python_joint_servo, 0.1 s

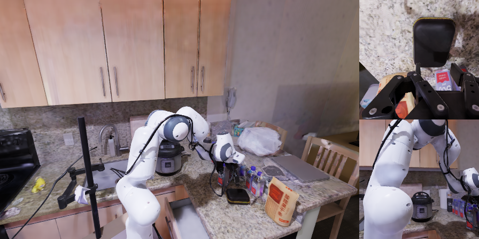R joints -3 14 -6 -123 -20 150 53, 618 -123 144, 21 -22 -95, 70 71 -1, 54. Camera -264 -537 836, 66 69 -29, 73 -69 0
arm.servo_j([-0.058, 0.243, -0.105, -2.139, -0.353, 2.614, 0.920])
arm.gripper.move(0.054)

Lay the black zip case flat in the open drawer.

arm.servo_j([-0.110, 0.387, -0.098, -1.990, -0.310, 2.622, 0.861])
arm.gripper.move(0.060)
